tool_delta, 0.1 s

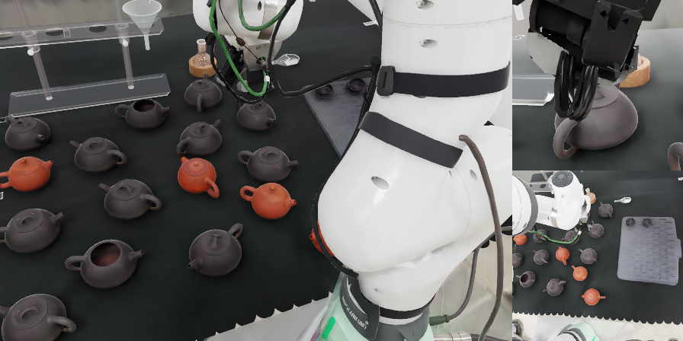R -72 563 934, -48 76 44, -29 -61 74, 67, tips -11 -84 261, -13 10 267, -38 -48 187, -55 -49 184, -73 -50 175. Camera 724, 2 70 71, 100 -4 0

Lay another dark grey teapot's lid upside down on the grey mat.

R561498505499492472506t500501500i500499500
